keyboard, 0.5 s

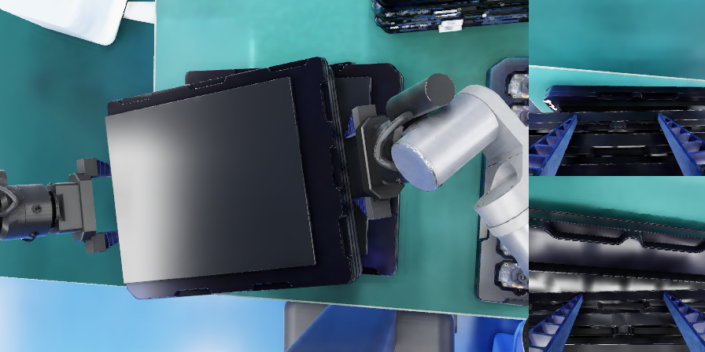R -122 842 37, -45 89 -6, 14 0 -99, 103. L -546 842 -23, 45 89 6, -14 0 99, 103. Camera 924, -31 95 3, 95 31 0

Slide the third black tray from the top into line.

R> a13 s2 L> d13 r1 w2
